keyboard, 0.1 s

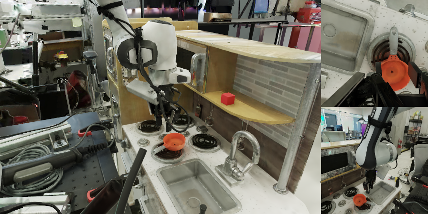R 12 391 681, 3 100 4, -68 -1 73, 45. Camera 534, 0 42 91, 100 0 0

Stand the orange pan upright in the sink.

> a1 f4 w2 q1 x1
